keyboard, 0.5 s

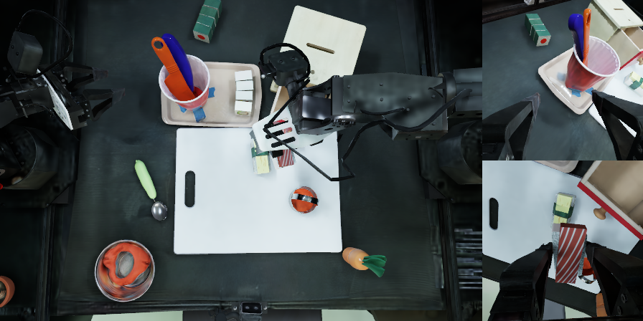R 73 564 110, -21 98 -1, 93 20 32, 36. L -244 578 227, 76 44 48, 64 -35 -68, 60. Camera 713, 0 99 14, 100 0 0

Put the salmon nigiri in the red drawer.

R> d32 w59 k3 e26 j5 x16
